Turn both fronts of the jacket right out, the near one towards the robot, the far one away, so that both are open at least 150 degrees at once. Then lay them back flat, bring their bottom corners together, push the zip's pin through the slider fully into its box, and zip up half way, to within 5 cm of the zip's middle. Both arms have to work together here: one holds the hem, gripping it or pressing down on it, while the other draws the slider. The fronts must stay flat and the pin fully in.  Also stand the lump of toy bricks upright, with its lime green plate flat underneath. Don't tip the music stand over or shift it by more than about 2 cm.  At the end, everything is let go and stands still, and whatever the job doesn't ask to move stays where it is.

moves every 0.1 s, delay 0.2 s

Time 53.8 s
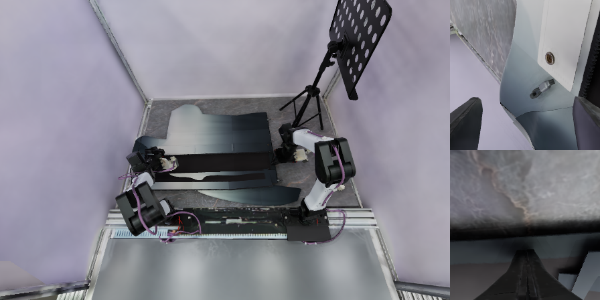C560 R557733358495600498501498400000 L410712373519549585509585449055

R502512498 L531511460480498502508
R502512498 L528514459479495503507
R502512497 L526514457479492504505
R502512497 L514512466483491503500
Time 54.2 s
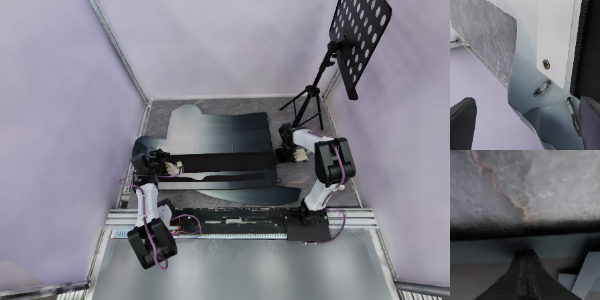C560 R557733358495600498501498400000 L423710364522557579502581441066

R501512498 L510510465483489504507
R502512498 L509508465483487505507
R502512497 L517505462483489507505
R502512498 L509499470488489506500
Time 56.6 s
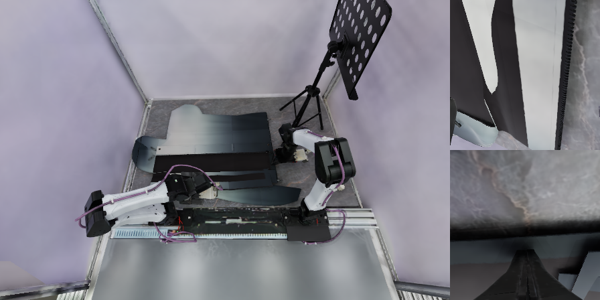C560 R557733358495600498501498400000 L452719331501589546497546411086

R502512497 L496490504503498502500
R502512498 L496494503502498502500
R502512497 L496498501
R502512497 L498500500
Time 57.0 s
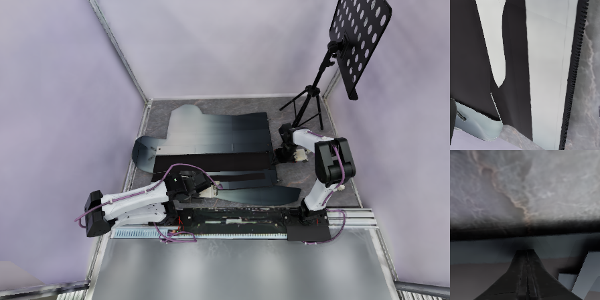C560 R557733358495600498501498400000 L452716332499588548498548412086

R501512498
R501512497
R502512497
R502512498
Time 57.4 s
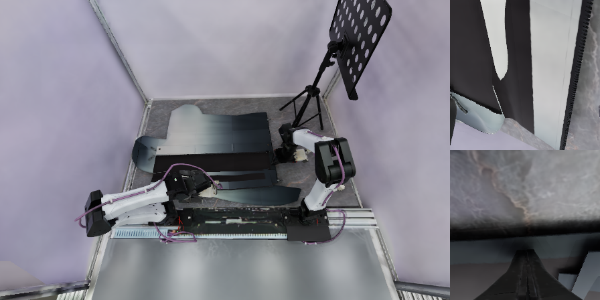C560 R557733358495600498501498400000 L451716332498588548498548412086

R502512498
R502512497 L501515502
R502512498 L500529503
R502512497 L500540504
R502512497 L499544505
R501512497 L503531512
R502512497 L506519519501503497500
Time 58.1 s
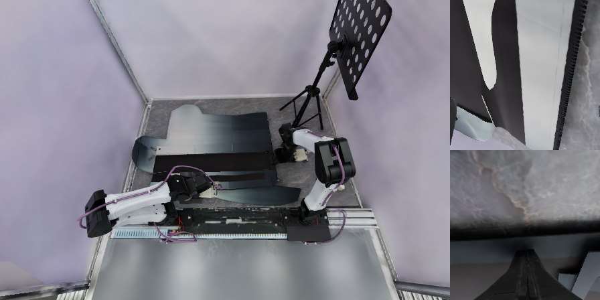C560 R557733358495600498501498400000 L449724332495588548499548412086

R502512498 L506509524501504497500
R502512498 L506506524500505498500
R502512498 L505498518499507499500
R501512497 L506489512498507500500
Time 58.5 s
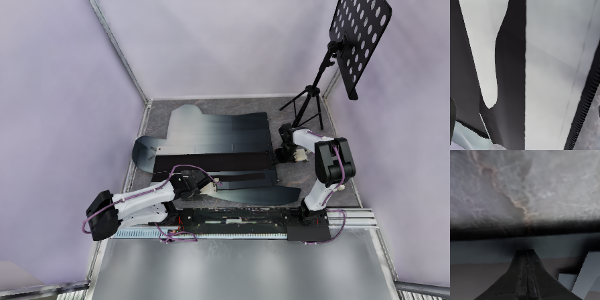C560 R557733358495600498501498400000 L449727339495587549503549413086

R502512497 L508477513500507498500
R502513497 L508469516501506498500
R502513497 L506470520499505498487
R502512497 L504473522496505499487
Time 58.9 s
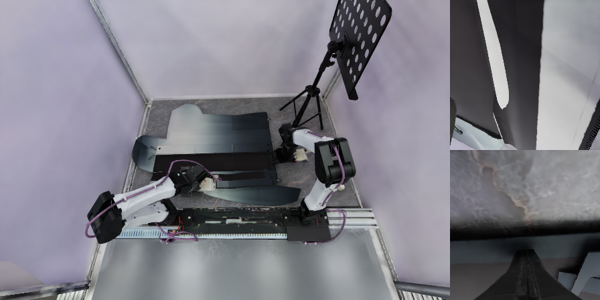C560 R557733358495600498501498400000 L449722342496588548501548412086

R502512497 L502485525488505500475
R502512497 L502495527481506501484
R502512497 L503506527475507501481
R502512497 L505512525472508499491
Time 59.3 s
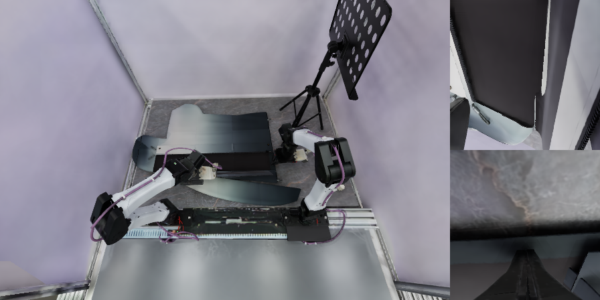C560 R557733358495600498501498400000 L449715351495590542504543410059

R502512497 L506515520472509497488
R502512497 L506516516473508496493
R502512497 L509517511477508495495
R502512497 L510518507480508494500
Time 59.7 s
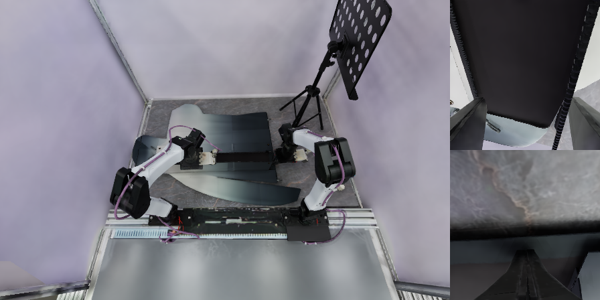C560 R557733358495600498501498400000 L447718362492598520504520402045

R502512497 L510516502484507494500
R502512497 L508514501486506494500
R502512497 L505511501490504495508
R502512497 L504512501492504496508
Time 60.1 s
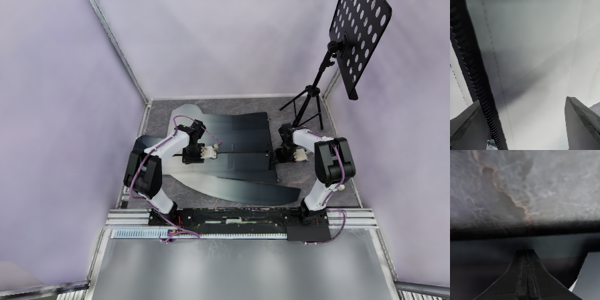C560 R557733358495600498501498400000 L449723366494600506502506400045

R502512497 L504512500494504496514
R502512497 L504511501496504496508
R502512497 L504511502497503496513
R502512497 L505510504498503496508
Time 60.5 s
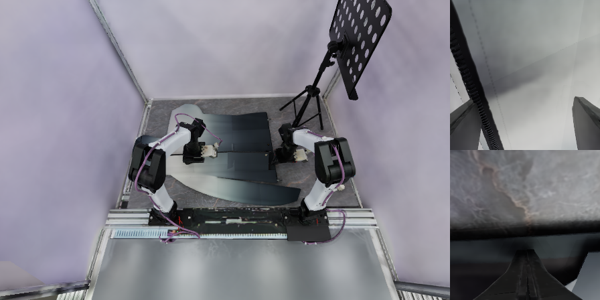C560 R557733358495600498501498400000 L449726367494600501501501400059

R502512497 L505509505498503496513
R502512497 L505509505498503496508
R502512497 L505506505498503496506
R502512497 L505504503498503496500
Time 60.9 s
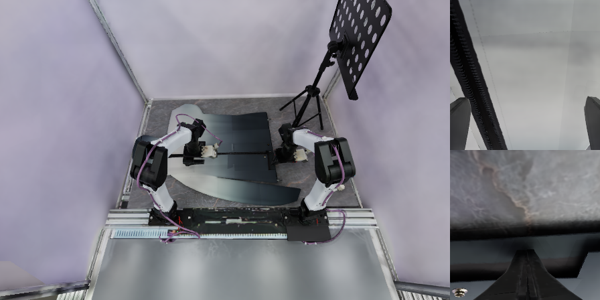C560 R557733358495600498501498400000 L448728368494600500501500400073

R502512497 L508488501498503495500
R502512497 L509473500498502494500
R502512497 L510469499498502494500
R502504498 L522474495497502488500
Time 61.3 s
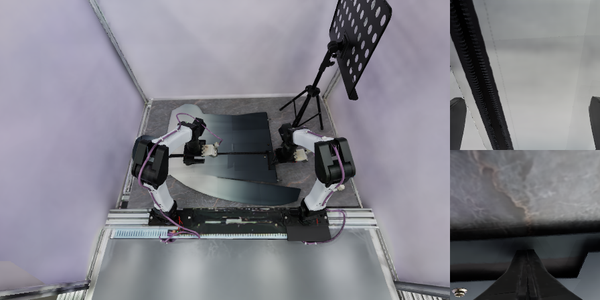C560 R557733358495600498501498400000 L449726371495600502501502400074

R502497498 L534482491497502481500
R502497498 L531488490497501482500
R501491500 L540489493498501479495
R501484500 L548489496499500476495
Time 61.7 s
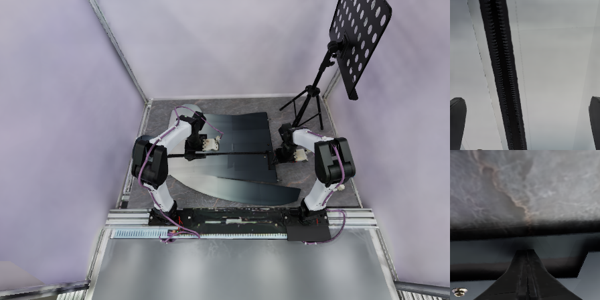C560 R557733358495600497501497400000 L454721373504600501501501400074

R501484501 L543490497500500478500
R500480500 L548490498500500475500
R500476499 L552490501501500473500
R500478499 L546490501501500477500
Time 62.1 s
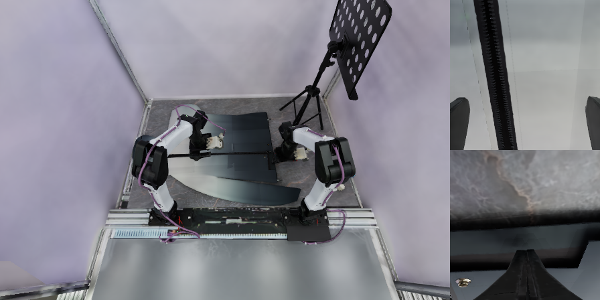C560 R557731359495600496501496400000 L463720372518598500502499400069

R495483497503500499500 L551489501501500475495
R489490492504500498500 L554489501501500473495
R490493492504500498500 L546490501501500476500
R488497489504500497500 L550491500501501474500
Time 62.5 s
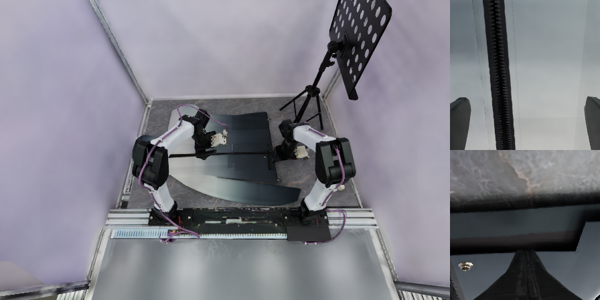C560 R556728359496600497502497400000 L474719374535594502505501400065

R489501490505502496500 L553492499500501473500
R491501492505502497500 L545494496499501476500
R489501492506502497500 L549493496499501475494
R489501494507503497500 L552494497499501473494
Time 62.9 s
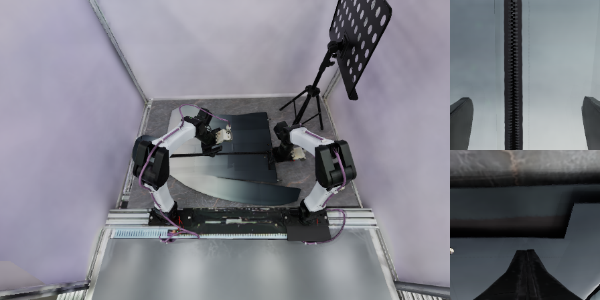C560 R552728355498600498505498400000 L486717377551586506507502400065

R492500495506503497500 L544494496499502477500
R494498497505502498500 L548493496500502474500
R500497501504503499500 L552493498500502473500
R502497501504503499500 L544495496499502476500
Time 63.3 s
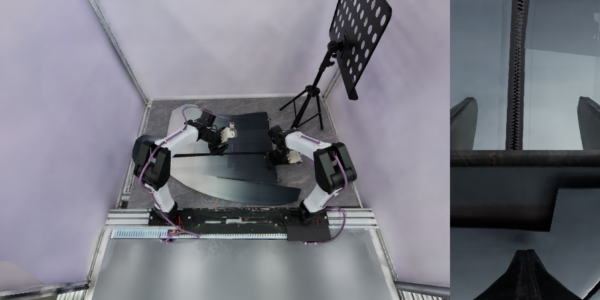C560 R548729353500600501504501400000 L496716378565576508510503401060

R503497500503502500500 L548493497500503475495
R502497499503502500500 L551492499500503473495
R502497499 L542494497500503477500
R501498500 L544493496500504477500
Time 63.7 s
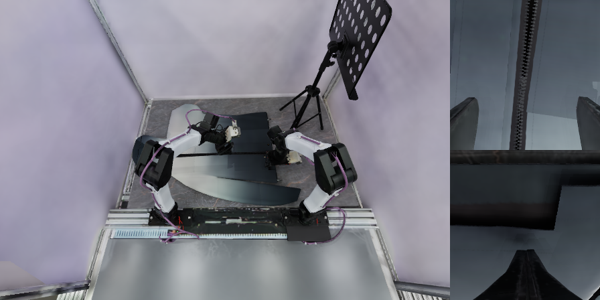C560 R548729353501600503503503400000 L507715380577562512513502401055

L541490497501504477500
L541489497502504477500
L531492495501504482500
L527492493501504484494
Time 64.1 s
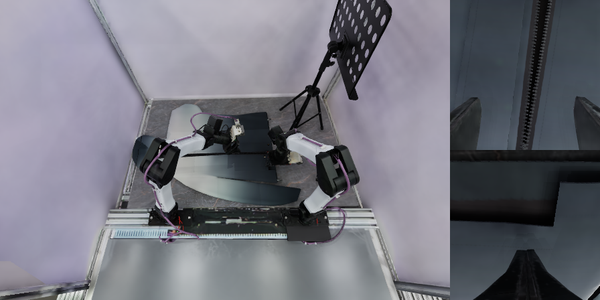C560 R549728354501600505502505400000 L517714381586548513515500401055

L523490494501505485494
L522492493502505486500
L520496491501505488500
L517497489501505489500
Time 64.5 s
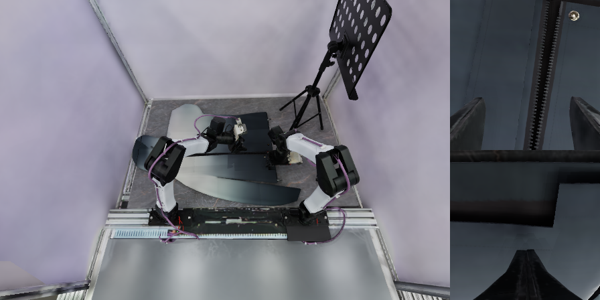C560 R549728354501600505502505400000 L523713383591538515517499401050

L516496489501505490500
L515496489501506490500
L514497490501506491500
L512498489501506492500
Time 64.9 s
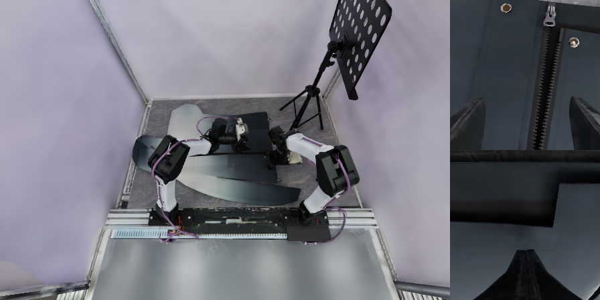C560 R549728354501600505502505400000 L527712384593532516517498402050

L508497488501505494500
L506496488502505495500
L504497488501506496500
L503499488501506497500
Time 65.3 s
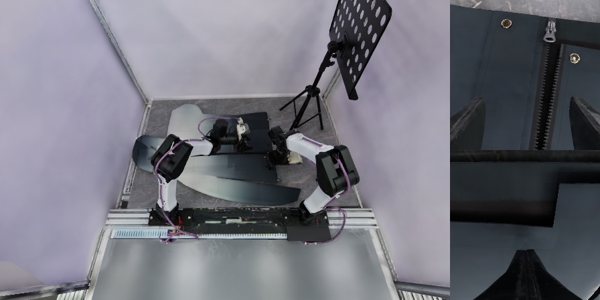C560 R549728354501600505502505400000 L529712384595528516517498402050

L503500487501506497500
L502500489501505498500
L502500491501504498500
L502499496
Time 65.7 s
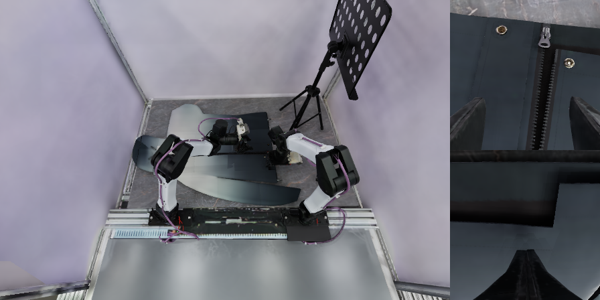C560 R549728354501600505502505400000 L530712382596526513514498401050

hold
hold
hold
L499502501
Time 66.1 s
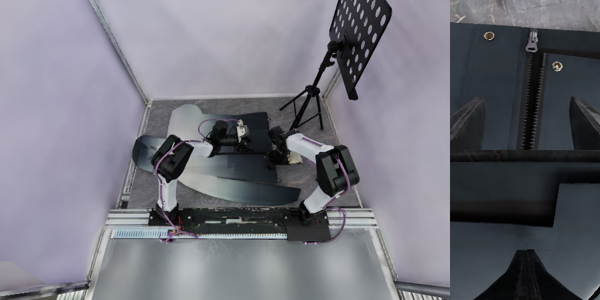C560 R549728354501600505502505400000 L531711381596524511512499401050

L499502501
L499502501
L499502501
L499502501
L499502501
L499502501
R498502499496499498500 L499502501
R495503498492498497500
R495506498492498497500
R495505501495498498500
R498505500497499499500
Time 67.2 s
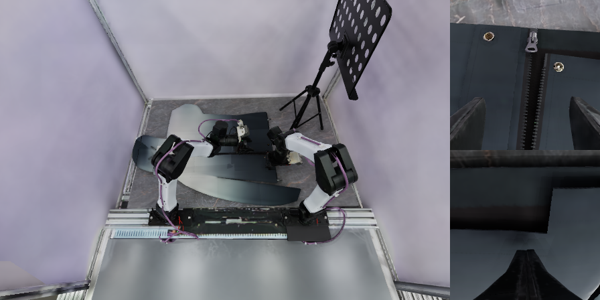C560 R548730353503600500503500400000 L531711381596524511512498401050

R498505500
R499508501
R499511501
R499511500
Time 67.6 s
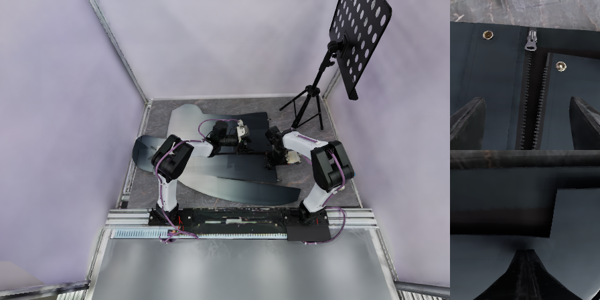C560 R548731353503600499503499400000 L530712381596525511512498401050

R498511500
R499511500
R499511499
R499511499
R499511499
R499511499
R499511499
R499511499
R499511499
R499511499
R499511499
R499511499
R499511499
R501510503498501499500
R503509507499502499500
R503509507
R504509510
R504509513500503499500
R505508515500503499500
R507508518502504499500
R508507520503504499500
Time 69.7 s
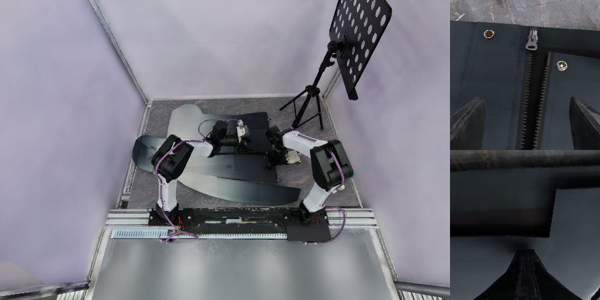C560 R548731353502600496502496400000 L530712381596525511512498401050

R509507523504504498500
R509507523505504497500
R509507523505503496500
R508507521506503496500
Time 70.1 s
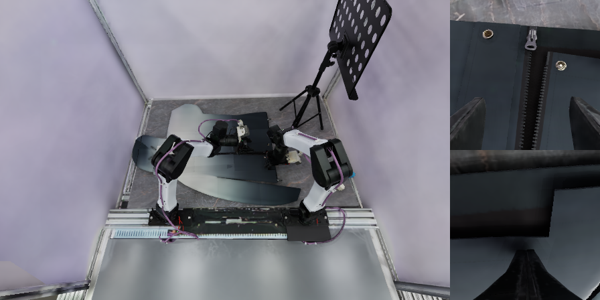C560 R548730354500600494500494400000 L530712381596525511512498401050

R508507520506503496500
R508507520506503496500
R508507520506503496500
R508507519506503496500
R507507518505502496500
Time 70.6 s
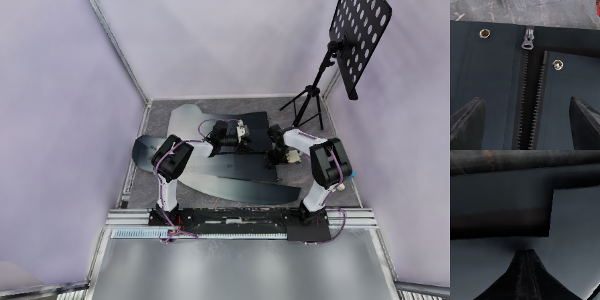C560 R548731354500600494500494400000 L530712381596525511512498401050

R507507518505502496500
R507507518505502496500
R507507517506502496500
R507507517506502496500
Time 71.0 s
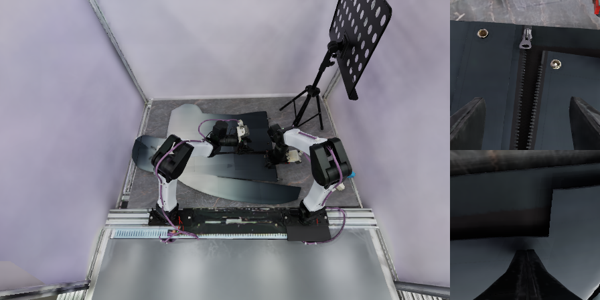C560 R548731355500600494500494400000 L530712381596525511512498401050

R507507517506502496500
R507507517506502496500
R507507517506502496500
R507507517506502496500
R507507517506502496500
R507507517506502496500
R507507517506502496500
R507507517506502496500
R505503512504501497500
R504498508503501498500
R502494504501500499500
R500490500500500500500
R500491501
R500491502
R499491503503499499500
R498491504505498499500
R496492505507497498500
R496492507509496497500
R496496507508497498500
R497499504506498499500
R498500500503499500500
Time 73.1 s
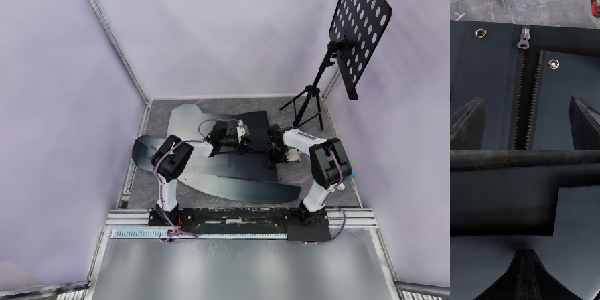C560 R548731357502600499502499400000 L530712381596525511512498401050

R498502498
R497503497
R498506497
R498506496
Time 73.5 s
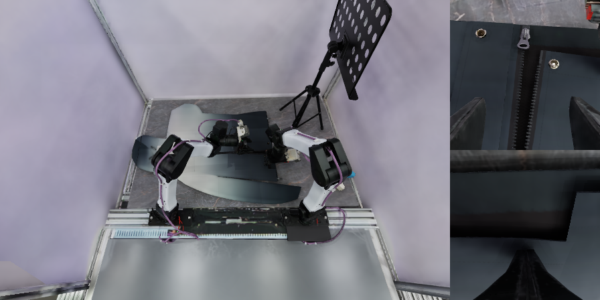C560 R548732357503600501502501400000 L530712381596525511512498401050

R498506495
R499506494
R499506494
R499506494
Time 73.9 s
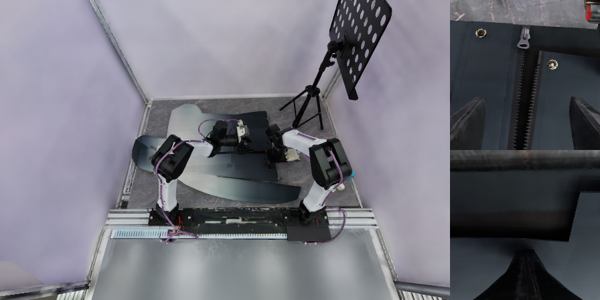C560 R548732358503600502502502400000 L530712381596525511512498401050

R499506494
R499506494
R499506494
R499506494
R499506494
R499506494
R499506494
R499506494
R499506494
R500506498499500500500
R502506501499501500500
R504506505499502500500
R505506508499503500500
R504506507
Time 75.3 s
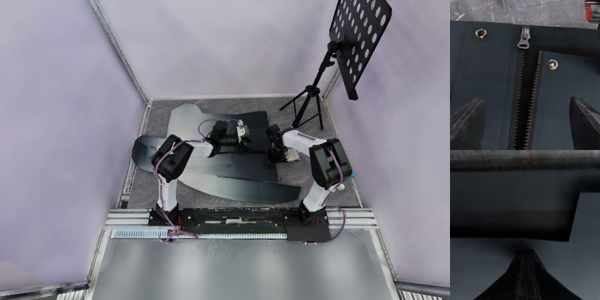C560 R548732358502600503502503400000 L530712381596525511512498401050

R504506507499503500500
R504506505
R504506505498502500500
R505506506498503499500
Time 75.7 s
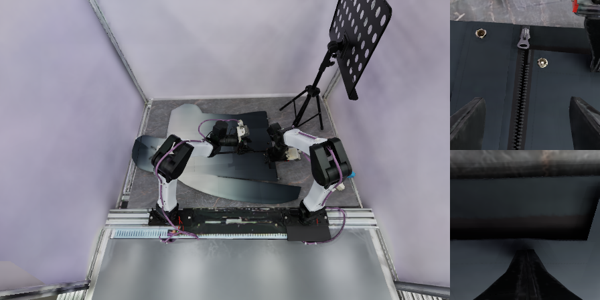C560 R549732360502600504499504400000 L530712381596525511512498401050

R505506505498503499500
R506506506498503499500
R506506506499503499500
R506506506
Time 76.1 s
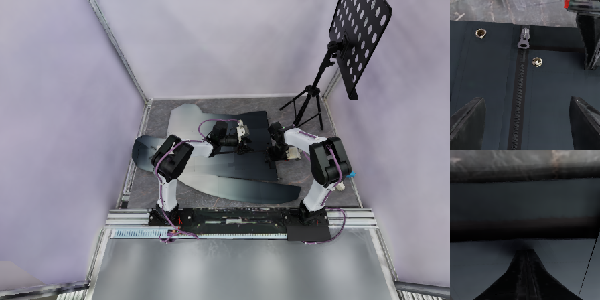C560 R549732361501600503498503400000 L530712381596525511512498401050

R505506506
R505506506
R505506506
R505506506
R505506506
R505506506
R505506506
R505506506
R505506506
R505506506
R505506506
R504502504
R502498503500501499500
R501494501
R500489500500500500500
R500490501
R500490502
R500489498500498499500
R499489493500496499500
R499489489500494498500
R500488486500492498500
R500492486499493498500
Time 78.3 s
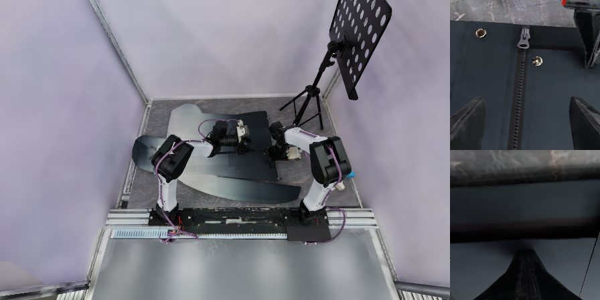C560 R550732361501600502497502400000 L530712381596525511512498401050

R499497487499494499500
R500501487498496500500
R499503489498496500500
R498503493499496501500
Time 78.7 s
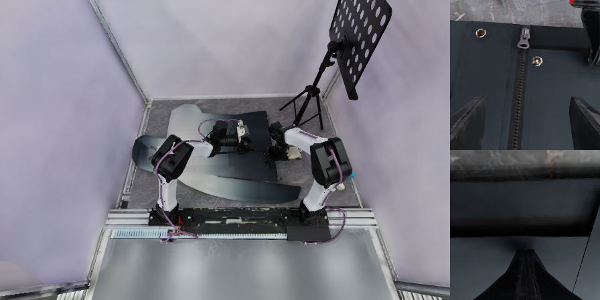C560 R550731360503600502501502400000 L530712381596525511512498401050

R498506493500497501500
R498506493499497500500
R498506491499497500500
R498506491498497500500
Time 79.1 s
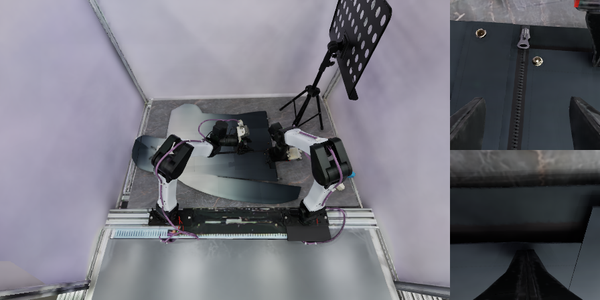C560 R550732360502600503501503400000 L530712381596525511512498401050

R499506491498497500500
R499506491497497500500
R499506491497497500500
R499506491497497500500
R499506491497498500500
R499506491497498500500
R499506491497498500500
R499506491497498500500
R499506491497498500500
R499506491497498500500
R499506491497498500500
R504506492497500500500
R509506493497501500500
R513506494497503500500
R516506494497505499500
R520506495498506498500
R521505495498506498500
